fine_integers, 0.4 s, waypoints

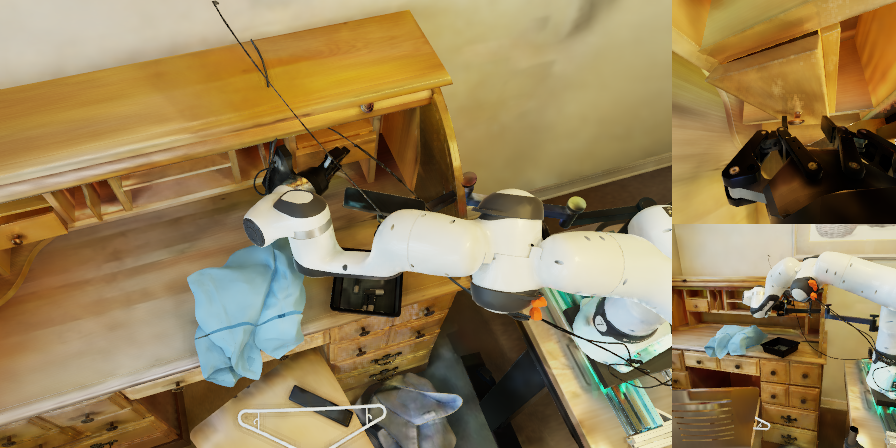R 484 -544 386, -72 -63 -29, -37 1 93, 52. Camera 722 260 1411, -14 -51 -85, -96 27 0
48424,-54370,38620,15996,-9899,-4183,5195

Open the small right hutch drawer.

48829,-54736,37431,15997,-9292,-4359,5182
